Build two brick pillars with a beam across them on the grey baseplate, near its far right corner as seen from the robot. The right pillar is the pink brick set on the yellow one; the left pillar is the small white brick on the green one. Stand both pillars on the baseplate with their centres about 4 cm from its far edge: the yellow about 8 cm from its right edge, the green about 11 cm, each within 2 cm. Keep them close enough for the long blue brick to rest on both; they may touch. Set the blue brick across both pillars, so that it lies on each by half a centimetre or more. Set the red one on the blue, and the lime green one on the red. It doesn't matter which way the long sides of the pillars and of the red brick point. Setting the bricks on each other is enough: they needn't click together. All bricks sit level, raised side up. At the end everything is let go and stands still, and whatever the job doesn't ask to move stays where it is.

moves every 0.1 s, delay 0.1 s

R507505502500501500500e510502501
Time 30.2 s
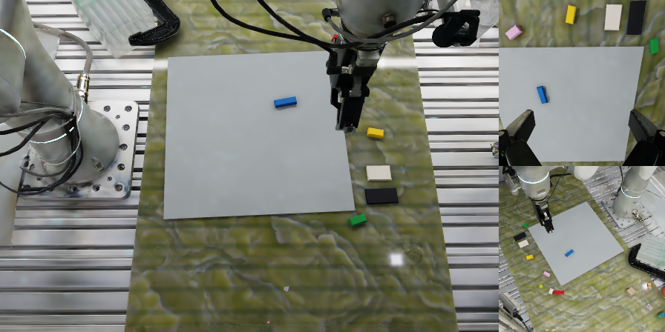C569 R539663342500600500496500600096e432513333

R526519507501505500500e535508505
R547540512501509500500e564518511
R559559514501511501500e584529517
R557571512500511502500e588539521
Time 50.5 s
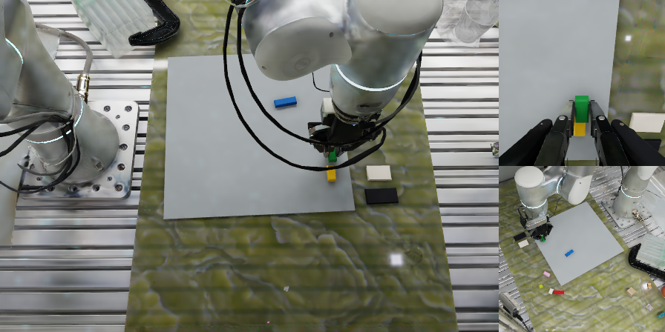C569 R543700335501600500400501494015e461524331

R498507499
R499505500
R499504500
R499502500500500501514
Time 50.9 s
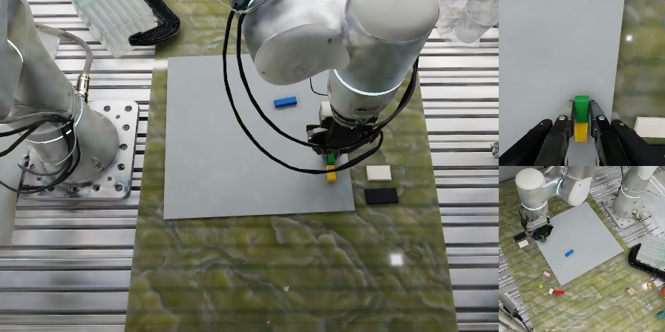C569 R542702335501600500400501494015e463525331

R499501500500500501512
R501501500500500500512
R502500500
hold
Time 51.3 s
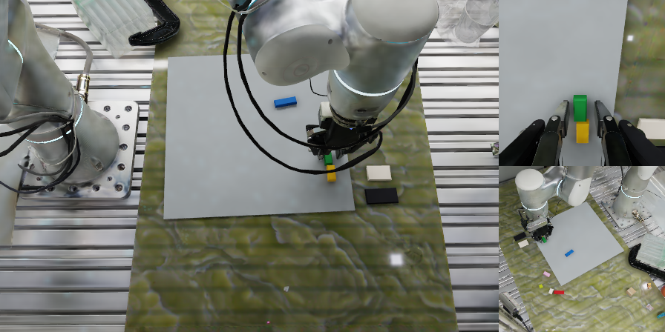C569 R542703335500600500400500494027e463525331

hold
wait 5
R500497500500500500512
R500494500500500500512
R501490500500500500511
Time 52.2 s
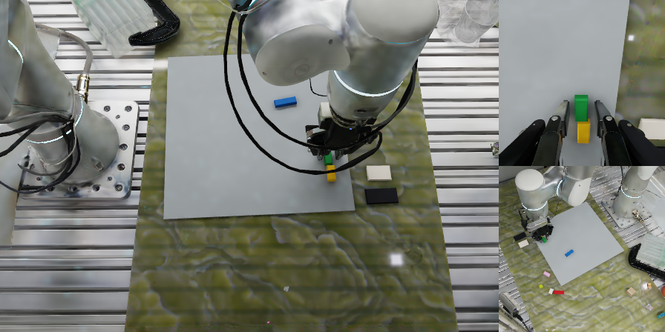C569 R541703335500600500400499494033e463525331

R503487501
R503485501501492499500
R503485501501483499500
R502486501500482499500
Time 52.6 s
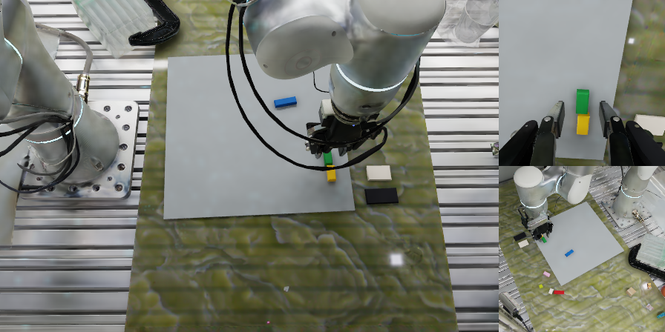C569 R541699334499600500401499485039e459523330

R503486502500481499500
R502490502500489499500
R502495502
R501498501
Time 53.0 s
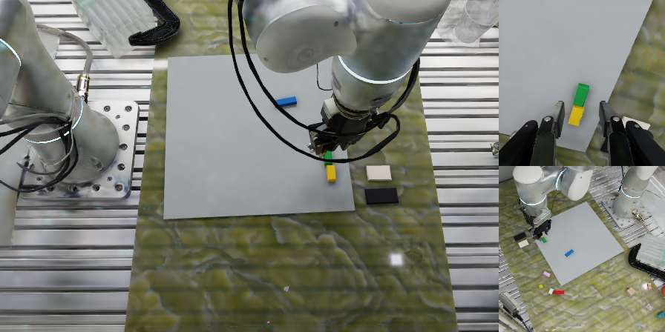C569 R542695335500600500406500466039e456522328

hold
hold
R507500513500498500500e505502503
R524500547501491500500e518508515
R541501592501483500500e532515531
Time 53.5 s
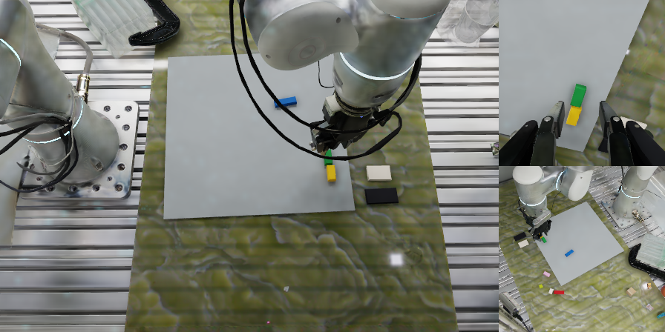C569 R543695338500600500407500464039e458522331

R548502630500478499500e540522547
R540503646501476499500e538525556
R524504636501478499500e529524555
R512503596501485499500e517517541
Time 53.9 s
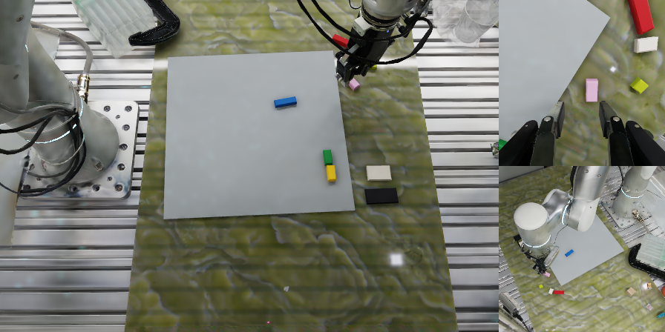C569 R557696383500600500420500440039e469529345

R505501545500493500500e508509520
R503501510
R503501499
hold
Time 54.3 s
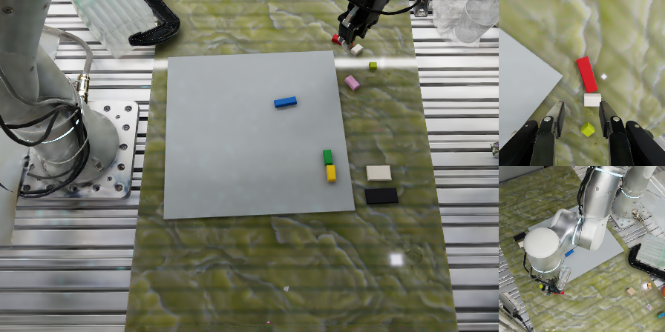C569 R558696401500600500426500433039e473533354

hold
hold
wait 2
R505503502500501500508
R510506504500501500508
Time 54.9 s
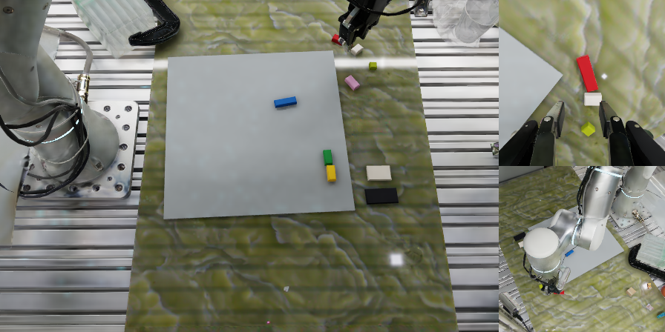C569 R558696400500600500426500433039e473533354

R512508505500501500508
R509506503
R504507501
R501510500
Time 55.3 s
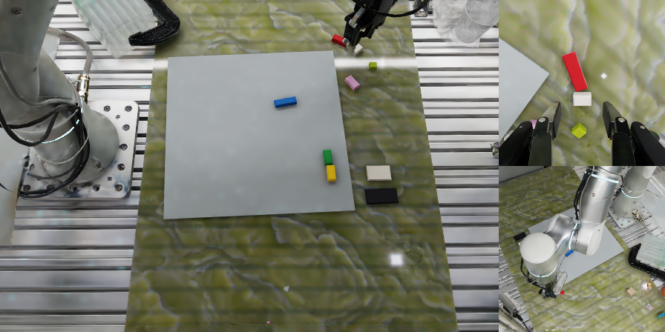C569 R562699402500600500425500434047e476536356

R499512500
R498513499
R498509499
R498507499500500500494
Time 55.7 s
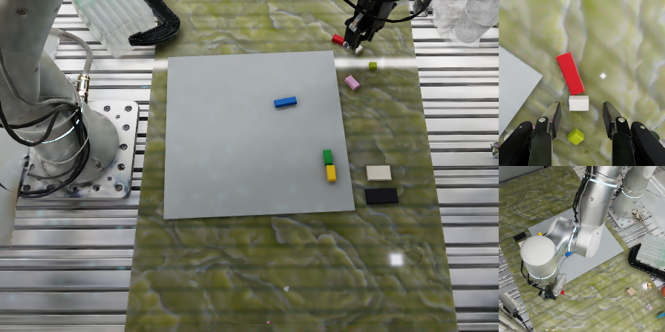C569 R563702402500600500425500434047e478537357

R498506499500500500494
R497505499500499500488
R497504499500500501493
R498503499500500501489
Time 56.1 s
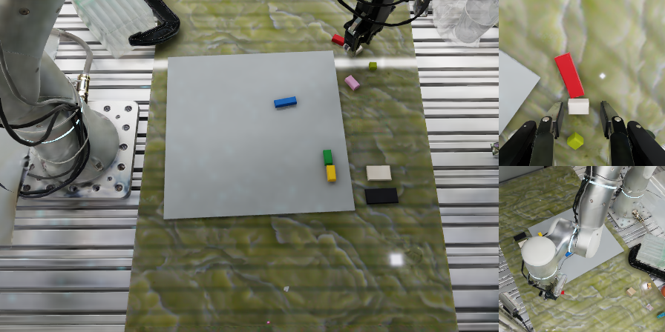C569 R563704402500600500425501434038e479538357

R499502499500500500495
R500500500500500500466
R499500500500500500470
R499500500500500500472
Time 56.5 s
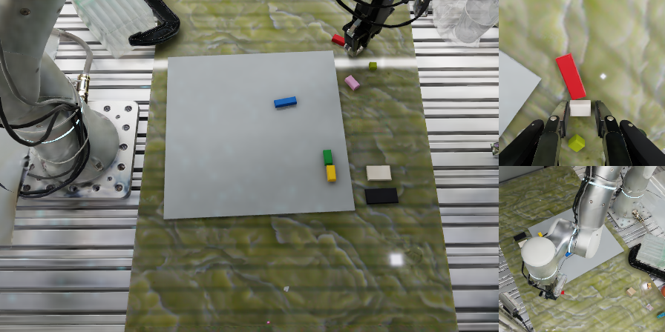C569 R563705402500600500425500434026e479538357

R499499500500500500478
R499497499500500500478
R499495499500500500478
R500491500
R500488501
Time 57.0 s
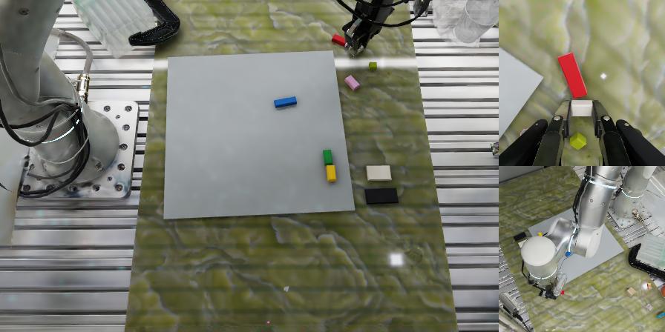C569 R562704402500600500425500434023e478538357

R501486501500508500490
R502485501500516500490
R504485502500518499490
R504484502500519499490
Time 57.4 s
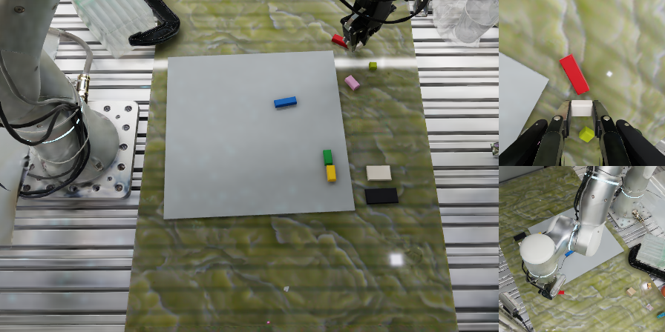C569 R561700401499600500415499447023e476536357

R503490501500511499490
R504494501
R502498500
hold
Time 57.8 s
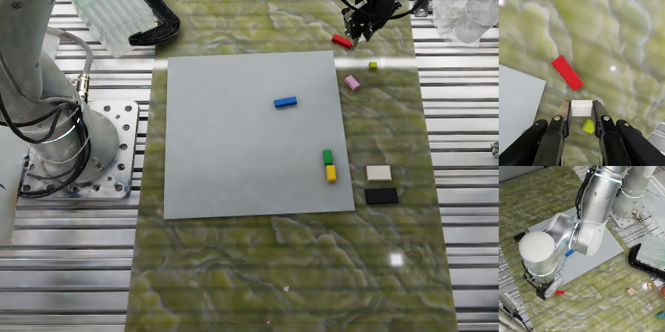C569 R562696402500600500409500458023e474534358

hold
R501499499e499499500
R500499493500505500490e498498499
R499500485500511500490e497497497
R497501475499517500490e495495496
R495501467499521500490e494494494
